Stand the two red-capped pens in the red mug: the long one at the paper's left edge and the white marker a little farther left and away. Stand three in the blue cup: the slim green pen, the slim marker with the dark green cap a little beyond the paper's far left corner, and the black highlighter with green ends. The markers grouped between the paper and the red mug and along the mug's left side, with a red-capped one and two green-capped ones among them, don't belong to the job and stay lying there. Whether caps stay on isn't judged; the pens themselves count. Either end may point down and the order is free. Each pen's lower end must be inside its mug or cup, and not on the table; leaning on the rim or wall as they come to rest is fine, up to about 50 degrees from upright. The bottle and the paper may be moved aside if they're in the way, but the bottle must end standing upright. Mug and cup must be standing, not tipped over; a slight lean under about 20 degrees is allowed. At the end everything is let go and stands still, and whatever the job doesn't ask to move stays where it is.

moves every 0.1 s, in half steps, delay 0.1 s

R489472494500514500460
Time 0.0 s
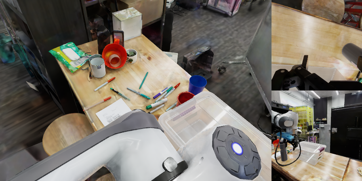C547 R519641299485597520430475567087e445538209

R479444488499528503460
R464414488500542504460
R455386488503550501462
R446374498504554500476
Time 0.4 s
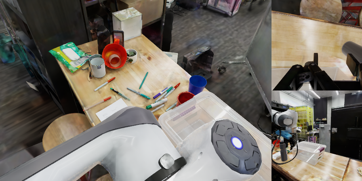C547 R517638299484597520437475574055e443539208

R442374507506556499487
R439386526505556502500
R441398540506556504500
R446420555505554506500
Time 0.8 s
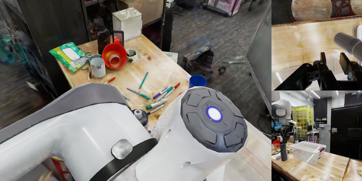C547 R509620302490596525462473589032e430546202

R453436565505552506500
R466454555502540505500
R473466561502540505500
R475472571505542506500
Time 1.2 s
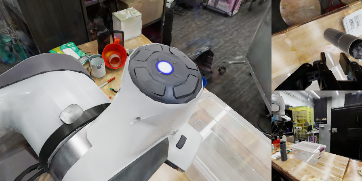C547 R501612311494596528484471594032e426549203

R482478566505536506500
R487486578506538508500
R490492588507542510500
R495494581506536508500
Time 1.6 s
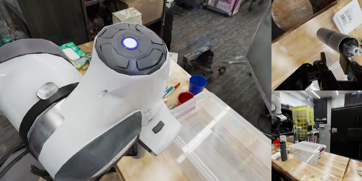C547 R497610318497595530500470595032e424549205

R494500588504538509500
R495502595505540511500
R497502585507536510500
R498506591508536512500
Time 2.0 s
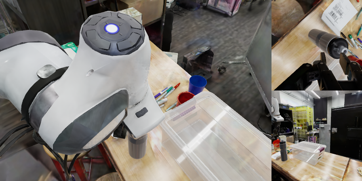C547 R494611331500594533521468592032e424546212

R498510596508540512500
R499508584508534512500
R500514590508536512500
R499516595508540514500
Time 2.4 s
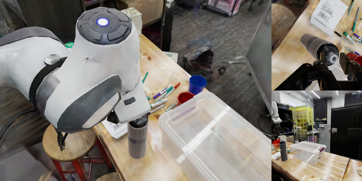C547 R493614342503594535538467586032e426543220

R502514585508536512500
R501518590508536514500
R501522594511538515500
R503518584510534513500
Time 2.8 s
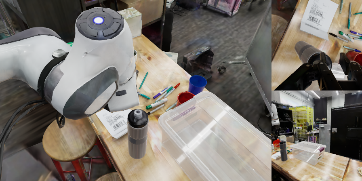C547 R492617353505593537554466577032e429541228

R502522587511536515500
R503526593512538517500
R503520582511534515500
R502526587511534515500
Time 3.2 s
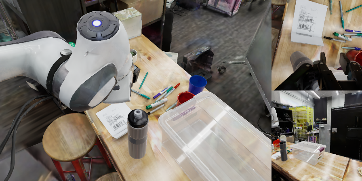C547 R492622364508592539568466565032e432539236

R505528592512538517500
R506524581511532515500
R508528584511534515500
R511530587511536515500
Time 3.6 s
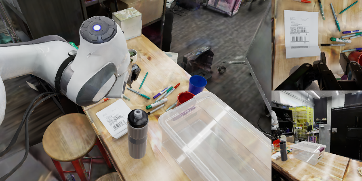C547 R491627373509590542579468552032e436538244

R511526576510532513500
R512530580511532515500
R514530584512536517500
R514524573510530513500
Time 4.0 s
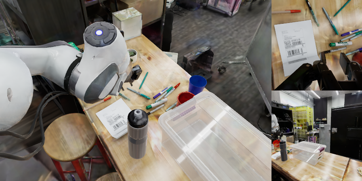C547 R492635385511589544589472535032e442539255

R514528575512532512500
R514530579513536514500
R512528569512534512500
R520538572511536510500
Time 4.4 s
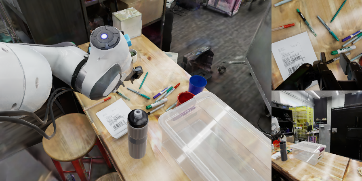C547 R492640395510588547596479520032e445542265

R527550578510540508500
R528550571508536503500
R533562577508540503500
R534568584511542504500
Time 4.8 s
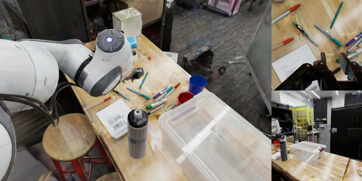C547 R493645402509586549599487504032e444547273

R530558576510536502500
R532562580511536504500
R533562582511538506500
R530556576511534506500
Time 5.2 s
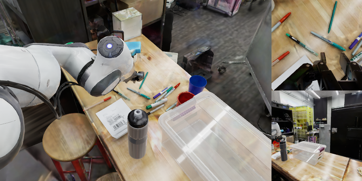C547 R495653411513585551599493486032e440556283

R531554572511528504500
R529548564509524500500
R527540558509520500500
R524534553508516498500
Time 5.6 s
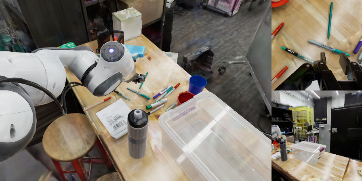C547 R497660417516584551597497475032e439564290

R522528547508512498500
R521522541506512499500e485558533
R519520537506510499500e485554529
R518518534506510499500
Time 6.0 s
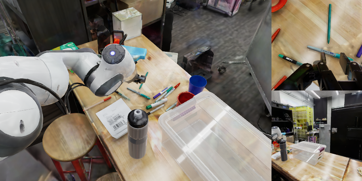C547 R499665422517583552595500470032e439569295

R517518532504508498500
R519518531504508498500
R517514527504508498500
R515510524502506499500
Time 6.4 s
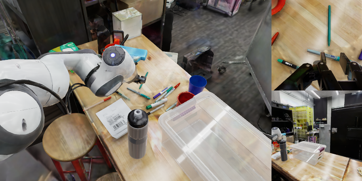C547 R499667424518583553595500467032e438573296

R512508521
R511506519e488532512
R512504517
R512504517
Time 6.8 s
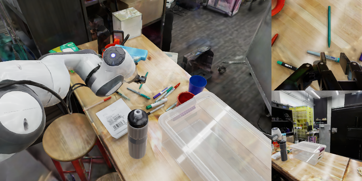C547 R500667425518583553594501467032e438574297

R511504515
R507504510
R502502505
hold
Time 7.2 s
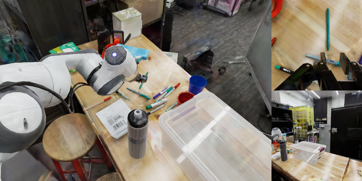C547 R501668427519582553594500466032e437577299

R498496496
R498496495
R499496494
R499498494
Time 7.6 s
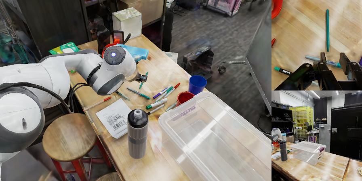C547 R501668428520582553594500465032e436578299

R498500492
R498500492
R498500492
R498500492
R498500495
R498498495
R497496497
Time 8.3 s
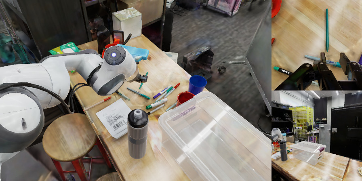C547 R502668427520582553594500465032e436578299

R497496497
R497496497
R497496499
R499496498
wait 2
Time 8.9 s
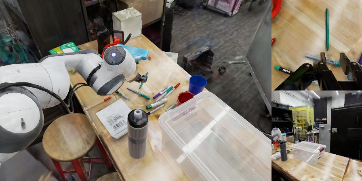C547 R501668427520582553594500465032e436578299

hold
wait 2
R507514519
R516528539
R526544556
